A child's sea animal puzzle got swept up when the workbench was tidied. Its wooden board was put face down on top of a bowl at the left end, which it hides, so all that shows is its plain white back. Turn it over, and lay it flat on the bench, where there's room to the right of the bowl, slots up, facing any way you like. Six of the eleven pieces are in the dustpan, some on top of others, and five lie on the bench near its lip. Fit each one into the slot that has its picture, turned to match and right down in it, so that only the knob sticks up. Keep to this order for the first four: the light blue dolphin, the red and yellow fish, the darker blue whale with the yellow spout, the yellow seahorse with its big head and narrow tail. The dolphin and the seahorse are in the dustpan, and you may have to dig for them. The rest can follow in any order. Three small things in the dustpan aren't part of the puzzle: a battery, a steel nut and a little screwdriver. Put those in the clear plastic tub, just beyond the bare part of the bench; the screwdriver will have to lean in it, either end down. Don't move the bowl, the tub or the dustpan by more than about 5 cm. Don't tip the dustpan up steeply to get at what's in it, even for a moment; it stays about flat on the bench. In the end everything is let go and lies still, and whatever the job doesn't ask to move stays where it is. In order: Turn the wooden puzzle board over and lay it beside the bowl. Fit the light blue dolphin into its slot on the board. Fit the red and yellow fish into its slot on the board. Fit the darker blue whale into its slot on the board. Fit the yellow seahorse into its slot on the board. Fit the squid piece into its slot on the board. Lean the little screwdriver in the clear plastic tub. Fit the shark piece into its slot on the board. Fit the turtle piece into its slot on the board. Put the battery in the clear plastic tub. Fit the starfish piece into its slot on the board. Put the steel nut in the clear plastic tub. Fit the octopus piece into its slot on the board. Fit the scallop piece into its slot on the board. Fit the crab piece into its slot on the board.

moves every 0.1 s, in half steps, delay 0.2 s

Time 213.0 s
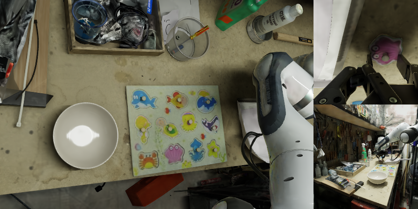C560 R697677311534593512461502592045e600595211

R496500499502500507500
R498500499502500507500
hold
hold
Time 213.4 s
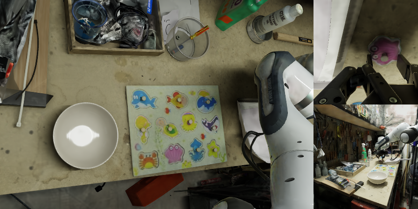C560 R696677311532594513463500593045e601596211

hold
hold
hold
hold
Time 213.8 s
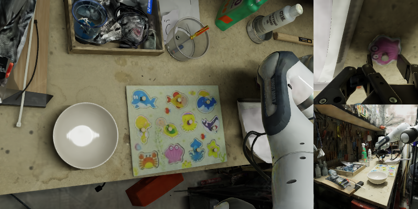C560 R696677311531594513462499593045e601596211

hold
hold
R501500498500500500460
R501500498500500500460
